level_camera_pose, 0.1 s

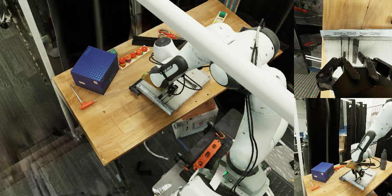R 90 1177 782, 8 99 -9, -70 12 71, 40. Camera 1234, -1 84 54, 100 1 0
R523794446508599491430512571040

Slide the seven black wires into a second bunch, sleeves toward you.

R528795441510599491430513570040
